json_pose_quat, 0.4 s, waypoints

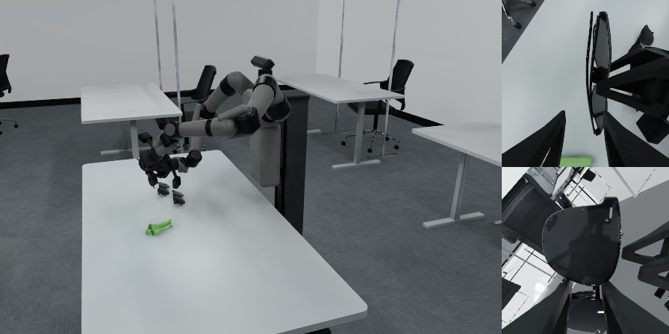R 536 -15 193, 88 48 3, -34 58 74, 29. L 539 39 228, 24 -63 -74, -91 -40 4, 36. Base. Camera 682 1758 840, -30 -89 -34, -95 32 0
{"right": {"position": [0.536, -0.015, 0.193], "rotation": [0.564, 0.116, 0.685, 0.446], "gripper": 0.029}, "left": {"position": [0.539, 0.039, 0.228], "rotation": [0.214, 0.785, -0.502, 0.292], "gripper": 0.036}, "base": [0.000, 0.000, 0.000]}

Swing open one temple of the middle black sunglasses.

{"right": {"rotation": [0.564, 0.116, 0.686, 0.445], "gripper": 0.024}, "left": {"position": [0.537, 0.042, 0.212], "rotation": [0.215, 0.785, -0.503, 0.290]}}
